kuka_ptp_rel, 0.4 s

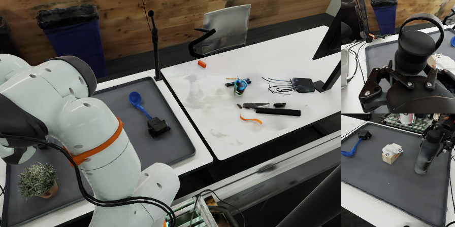R joints 26 21 16 -118 -88 129 -53, 585 320 159, 76 -30 -57, -36 -93 0, 87. Camera -210 -4 880, 62 -26 -74, -39 -92 -1

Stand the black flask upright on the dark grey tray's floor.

PTP_REL {A1 1.76, A2 -7.01, A3 2.93, A4 -4.09, A5 6.57, A6 -3.43, A7 -3.02}
GRIP(88.2)
